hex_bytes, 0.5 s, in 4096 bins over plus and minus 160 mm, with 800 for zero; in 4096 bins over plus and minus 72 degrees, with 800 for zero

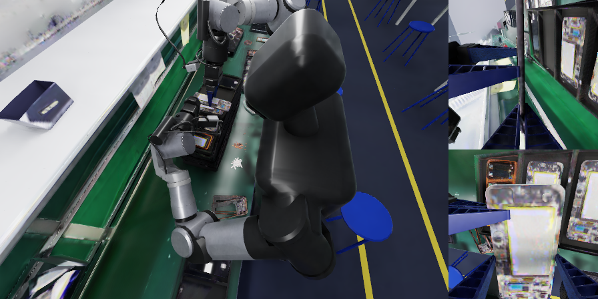R -52 506 549, -19 95 -23, 19 26 95, 74. L -109 502 537, 21 26 94, -20 95 -22, 7. Camera 884, 0 86 52, 100 0 0

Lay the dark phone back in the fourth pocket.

7EA8008048007F9803ACA7FE7E8802800800800AFC
